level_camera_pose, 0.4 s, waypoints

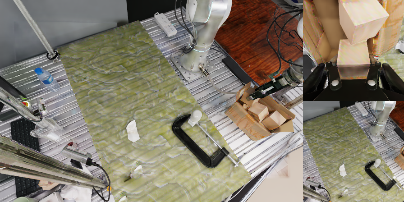R 511 724 404, -21 97 9, -84 -13 -52, 56. Camera 894, 3 89 46, 100 -4 0
R628681351479597509416487448056

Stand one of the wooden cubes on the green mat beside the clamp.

R628679351479597509416487448015
